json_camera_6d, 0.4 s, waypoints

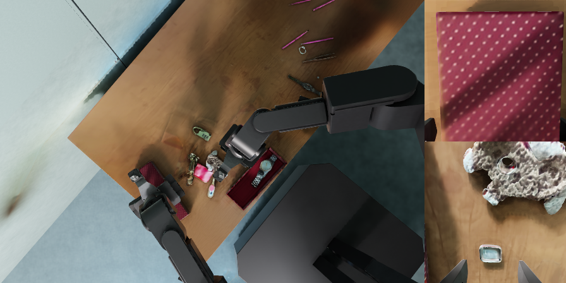R 70 24 947, -6 15 99, -79 -62 5, 37. L -154 137 956, -19 -19 96, 81 -58 5, 86. Camera 981, 0 -9 -100
{"right": {"position": [0.070, 0.024, 0.947], "rotation": [-0.615, 0.774, -0.151, -0.786, -0.616, 0.045], "gripper": 0.037}, "left": {"position": [-0.154, 0.137, 0.956], "rotation": [-0.553, -0.789, -0.266, 0.810, -0.584, 0.048], "gripper": 0.086}}

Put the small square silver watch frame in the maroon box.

{"right": {"position": [0.071, 0.026, 0.970], "rotation": [-0.620, 0.771, -0.145, -0.783, -0.619, 0.056], "gripper": 0.038}, "left": {"position": [-0.154, 0.137, 0.956], "rotation": [-0.553, -0.789, -0.265, 0.810, -0.584, 0.048], "gripper": 0.087}}
